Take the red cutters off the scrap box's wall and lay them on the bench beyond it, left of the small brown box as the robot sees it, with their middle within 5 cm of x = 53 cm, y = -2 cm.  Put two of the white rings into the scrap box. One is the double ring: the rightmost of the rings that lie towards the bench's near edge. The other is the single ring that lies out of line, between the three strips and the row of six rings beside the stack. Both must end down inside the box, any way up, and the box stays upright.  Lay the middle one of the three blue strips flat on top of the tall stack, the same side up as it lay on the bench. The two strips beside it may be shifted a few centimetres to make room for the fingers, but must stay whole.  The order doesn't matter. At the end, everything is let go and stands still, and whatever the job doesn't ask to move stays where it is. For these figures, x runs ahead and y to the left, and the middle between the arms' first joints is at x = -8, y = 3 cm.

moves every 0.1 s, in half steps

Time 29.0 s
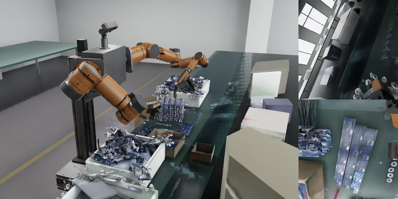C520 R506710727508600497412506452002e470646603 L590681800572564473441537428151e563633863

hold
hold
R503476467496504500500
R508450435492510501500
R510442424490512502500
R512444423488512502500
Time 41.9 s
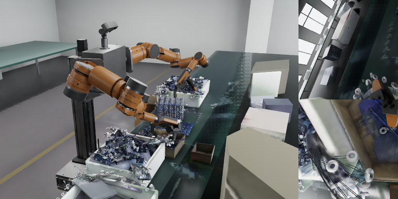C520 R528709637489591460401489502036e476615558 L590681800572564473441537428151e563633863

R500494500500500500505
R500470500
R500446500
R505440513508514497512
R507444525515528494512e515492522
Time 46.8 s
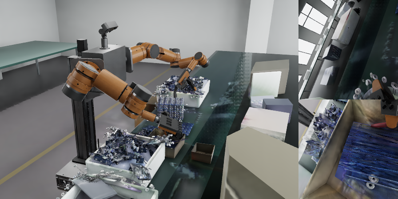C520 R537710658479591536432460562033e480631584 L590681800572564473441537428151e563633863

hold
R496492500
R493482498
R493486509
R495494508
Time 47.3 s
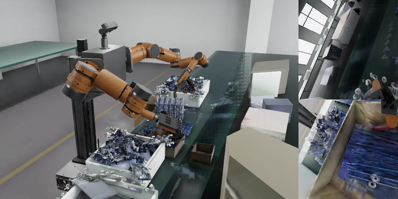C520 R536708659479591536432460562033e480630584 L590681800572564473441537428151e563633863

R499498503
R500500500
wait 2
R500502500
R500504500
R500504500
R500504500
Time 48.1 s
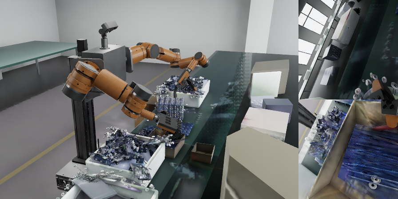C520 R536708659479591536432460562033e480630584 L590681800572564473441537428151e563633863

R500506500
R500506500
R500504500
R500504500
hold
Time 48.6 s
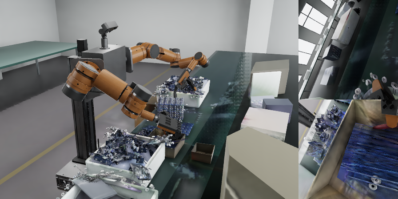C520 R536709659479591536432460562033e480631584 L590681800572564473441537428151e563633863

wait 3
R500502500
R502504499
hold
R501502497
R500500500
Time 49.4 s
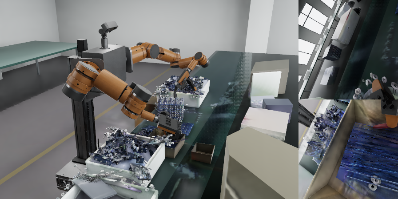C520 R536710659479591536432460562033e480631584 L590681800572564473441537428151e563633863

hold
R500498500
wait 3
R502500499
R501502497
R500502496
R500500496
R499500496
R500500496
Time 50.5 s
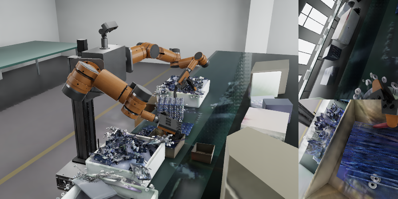C520 R536710658479591536432460562033e480631584 L590681800572564473441537428151e563633863

R500500496
hold
R500500496
R500500496
R500500496
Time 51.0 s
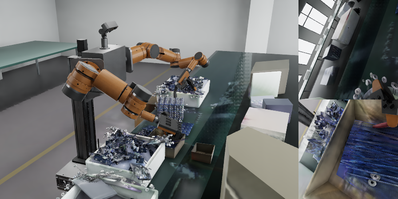C520 R536710657479591536433460562033e480631583 L590681800572564473441537428151e563633863

R500500496
R500500496
R500500496
R500500496
R502500495
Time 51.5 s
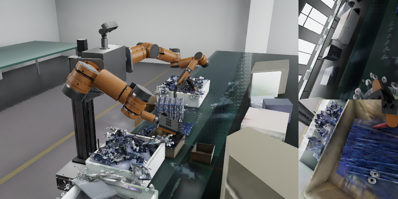C520 R537710655479591536433460562033e480630582 L590681800572564473441537428151e563633863

R502500495
R500500496
R500502496
R500502496
hold
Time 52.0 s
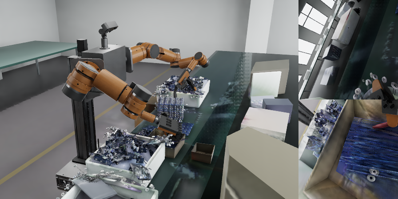C520 R537710654479591536433460562033e479630581 L590681800572564473441537428151e563633863

hold
hold
hold
R501498502
R501496502
R499494503
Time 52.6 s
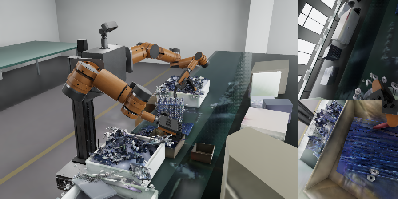C520 R537710654479591536432460562033e480630581 L590681800572564473441537428151e563633863

R498496501
R501498502
R501500504
R500500506500502500500
R500500506
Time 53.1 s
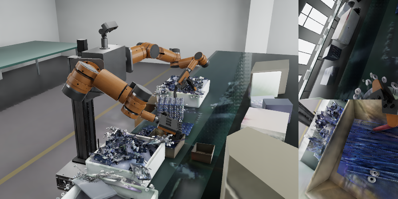C520 R537709655479591536433460562033e480630582 L590681800572564473441537428151e563633863

R500500506500502500500
R501502504
R500502504500502500500
R500500504
R500500506500502500500
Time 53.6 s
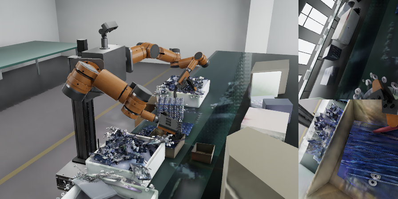C520 R537710656480591536434460563033e480631584 L590681800572564473441537428151e563633863

R501502504
R501500504
R499502503500502500500
R499504503
R501504502498502501500
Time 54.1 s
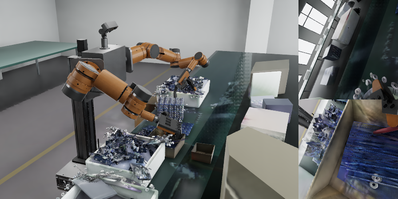C520 R537710657480591536435460565033e480632585 L590681800572564473441537428151e563633863

R501504502
R501502502
R500502500
R501502497
R501504497
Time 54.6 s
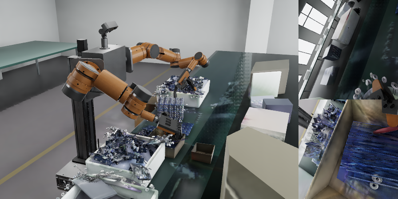C520 R537711657481591536435461565033e479632586 L590681800572564473441537428151e563633863

hold
R500500500
hold
R500498500
hold
hold
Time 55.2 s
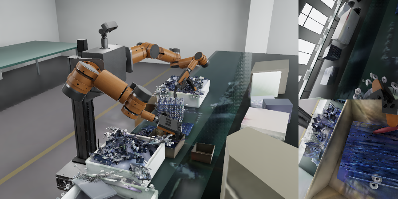C520 R537711657480591536435461565033e479632586 L590681800572564473441537428151e563633863

hold
R501498497
R500498496
R500500496
R501500497
R502500495499502498500
R502500495
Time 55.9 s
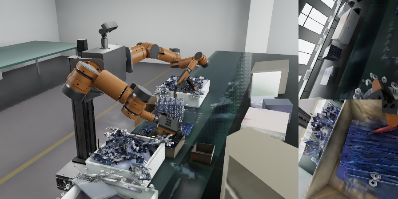C520 R537711656481592536436461566033e479632585 L590681800572564473441537428151e563633863

R500500496
R500500496
R500500496
hold
R500500500497500499494
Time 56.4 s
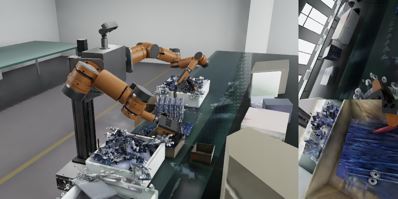C520 R537711655482592536436461566033e479632585 L590681800572564473441537428151e563633863

R501502502499500498494
R501502504
R501502502
hold
hold
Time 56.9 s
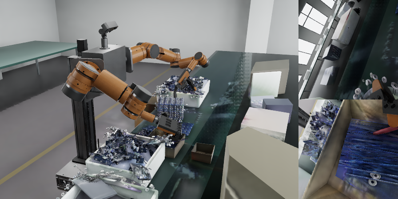C520 R538711655482592536435462566026e479632585 L590681800572564473441537428151e563633863

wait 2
R499500503
R500502504
R499502503500500500476
R498500501500500500476
hold
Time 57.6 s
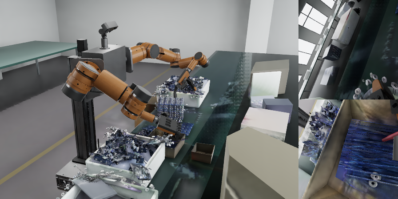C520 R537711656482592535435462566000e479632586 L590681800572564473441537428151e563633863

hold
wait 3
R500498500
R500468500
R500440500
R503460501
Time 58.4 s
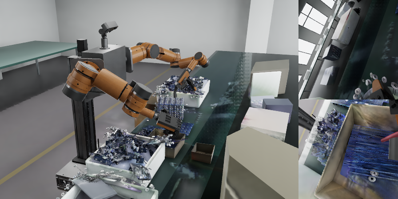C520 R537704656482592535435462566000e481628585 L590681800572564473441537428151e563633863

R503490501
hold
hold
R532468495487492505500
R565438491475484507500
R581426489474484505500
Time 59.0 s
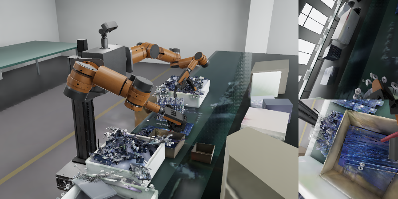C520 R546696655476595521431468565000e484620585 L590681800572564473441537428151e563633863

R581430489474484505500
R569442491481486505500
R553458493484490504500
R526478497492496501500
R507494502
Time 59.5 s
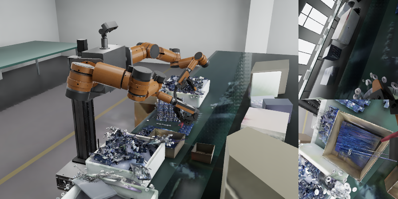C520 R559685653471596504426475563000e487609588 L590681800572564473441537428151e563633863

R500500500
hold
R504500505e499504503
R514500514500496500500e499516509
R526500524497492499500e496530518
R538504527496492500500e495542527
